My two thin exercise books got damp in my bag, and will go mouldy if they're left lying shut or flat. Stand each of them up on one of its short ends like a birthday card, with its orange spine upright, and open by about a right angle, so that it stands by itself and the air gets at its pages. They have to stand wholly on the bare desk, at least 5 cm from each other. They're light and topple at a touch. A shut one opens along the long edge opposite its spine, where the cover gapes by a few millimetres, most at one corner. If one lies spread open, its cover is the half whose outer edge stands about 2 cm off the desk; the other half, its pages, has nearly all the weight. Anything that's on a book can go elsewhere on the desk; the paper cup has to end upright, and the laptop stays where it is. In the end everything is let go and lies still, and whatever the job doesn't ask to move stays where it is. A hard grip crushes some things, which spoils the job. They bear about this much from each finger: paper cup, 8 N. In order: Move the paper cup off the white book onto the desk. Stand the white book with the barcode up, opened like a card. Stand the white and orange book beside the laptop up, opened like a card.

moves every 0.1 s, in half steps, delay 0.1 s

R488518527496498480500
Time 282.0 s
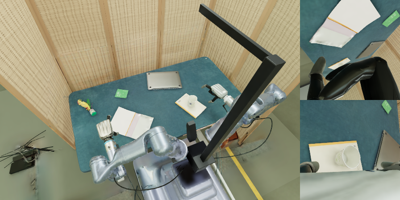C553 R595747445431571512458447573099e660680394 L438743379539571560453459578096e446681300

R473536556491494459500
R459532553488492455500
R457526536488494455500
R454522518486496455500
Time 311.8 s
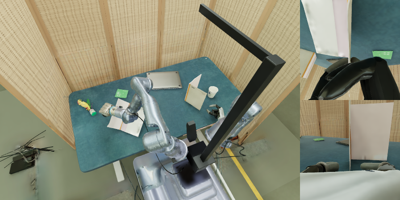C553 R606775435423500564564502577036e635719385 L435752411544574551414518548004e486658383

L485494465536490505500
L483496462536490505500
L485500461534488503500
L485502463534486503500
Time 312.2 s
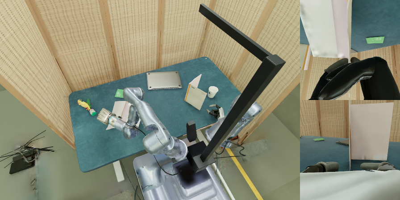C553 R606775435423500564564502577036e635719385 L432752403537557573410502544004e475676379

L485504465536484501500
L485508461534484501500
L483514460532484499500
L481516462535486495500
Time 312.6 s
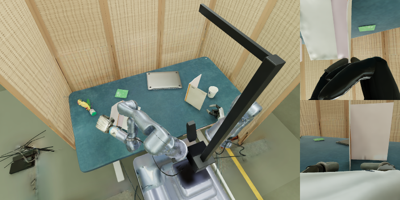C553 R606775435423500564564502577036e635719385 L429754396529537588406494534004e468691370

L473520464533492489500
L465524467531500485500
L463526469529502484500
L467528469525502486500
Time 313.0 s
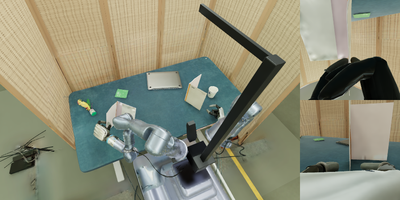C553 R606775435423500564564502577036e635719385 L423757391531514594405496532004e464700360

L474526474521502488500
L480522476519500490500
L487514485511500493500
L489514487508500495500
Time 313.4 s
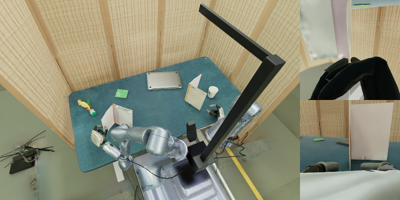C553 R606775435423500564564502577036e635719385 L419762387532500595405499532004e462707350

L489512489510500495500
L491514485508498495500
L493510487508500495500
L495504492506500497500
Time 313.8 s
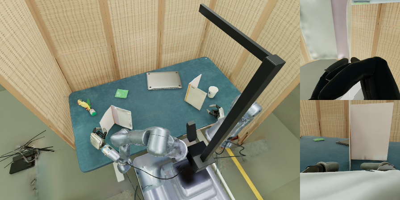C553 R606775435423500564564502577036e635719385 L418764386533492594406500533004e462711345

L495506494
L496508496504500500500
L496510496
L499510494
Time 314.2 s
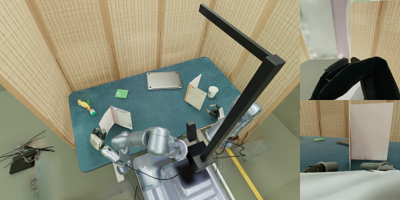C553 R606775435423500564564502577036e635719385 L417765385533489594406500533004e463713342

L498506496
L498506496
L500506496
L500504496
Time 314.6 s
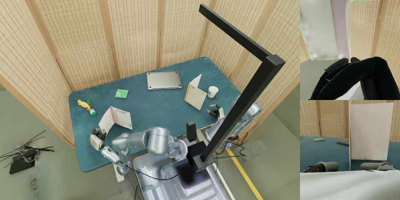C553 R606775435423500564564502577036e635719385 L417765385533489594406499533004e463713341

L500504498
L500504498
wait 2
L500502498498498498531
L500502498498498498531
L498496504502500500519
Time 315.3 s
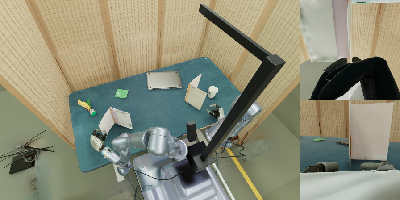C553 R606775435423500564564502577037e635719385 L418767384532491594405502532023e463713342

L496492504502500502505
hold
hold
L500496502
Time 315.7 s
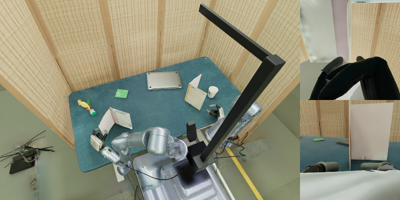C553 R606775435423500564564502577037e635719385 L417766385532490594405501533024e463713341

L492498479500500500516
L484498454500500500516
L471496435500500502510
L468490433
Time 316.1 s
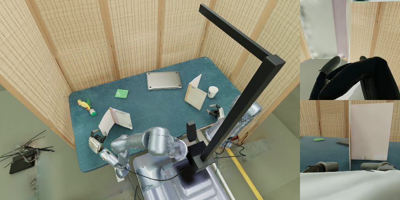C553 R606775435423500564564502577037e635719385 L414765378533489594406500533037e461712337

L451466438
L437446444
L456460470
L487490489
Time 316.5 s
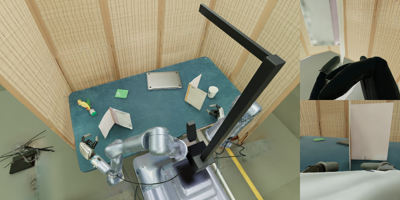C553 R606775435423500564564502577037e635719385 L404757368532490594405499533037e456709331

L504506498
L502504498
hold
hold
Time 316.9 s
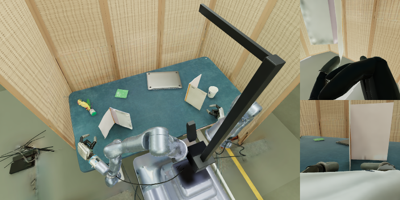C553 R606775435423500564564502577037e635719385 L404758368533490594406500533037e455709330

hold
hold
hold
hold
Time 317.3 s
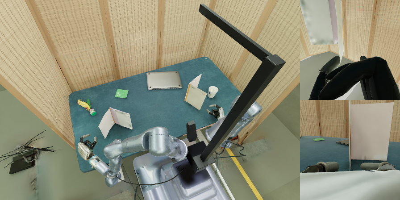C553 R606775435423500564564502577037e635719385 L404758368533490594406500533037e455709330

hold
hold
hold
hold
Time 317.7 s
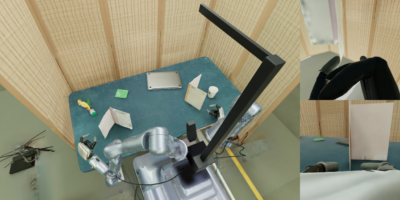C553 R606775435423500564564502577037e635719385 L405758368533490594406500533037e455709330

hold
hold
hold
hold
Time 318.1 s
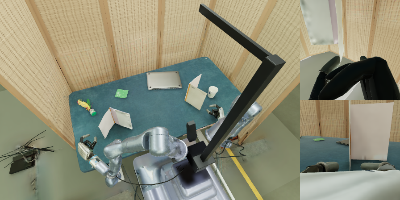C553 R606775435423500564564502577037e635719385 L405758368533490594406500533037e455709330

done
